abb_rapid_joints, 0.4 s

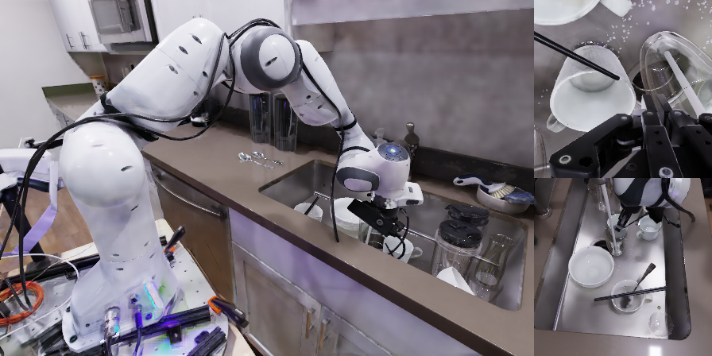R joints -3 52 -12 -96 56 158 -55, 692 -176 -92, 33 11 -94, 4 99 13, 7. Camera -17 -500 467, 52 72 -46, 80 -60 -2
MoveAbsJ [-3.3,51.7,-11.6,-96.2,55.5,158.0,-54.8], vmax, fine, tool0;
g_MoveTo 7.5;

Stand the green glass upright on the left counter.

MoveAbsJ [0.6,39.0,-15.7,-105.3,50.1,154.3,-49.9], vmax, fine, tool0;
g_MoveTo 0.0;
